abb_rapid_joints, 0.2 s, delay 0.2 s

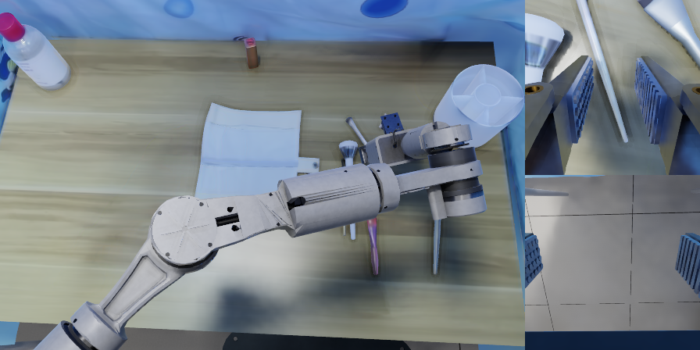R joints -62 50 99 -114 75 129 -43, 394 -415 131, -1 2 -100, 100 -3 -1, 81. L joints -7 113 -6 -35 -77 73 -91, 540 -74 44, 34 -1 -94, 24 -97 9, 28. Camera 235 92 768, 33 7 -94, 6 -100 -5
T_ROB_R: MoveAbsJ [-62.2,49.8,98.7,-114.2,75.2,129.1,-43.5], vmax, fine, tool0;
T_ROB_R: g_MoveTo 80.6;
T_ROB_L: MoveAbsJ [-6.8,113.0,-6.0,-35.2,-77.4,73.2,-91.3], vmax, fine, tool0;
T_ROB_L: g_MoveTo 27.8;

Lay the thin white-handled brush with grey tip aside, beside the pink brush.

T_ROB_L: MoveAbsJ [-7.5,112.7,-3.0,-35.7,-80.3,72.0,-92.2], vmax, fine, tool0;
T_ROB_L: g_MoveTo 29.3;
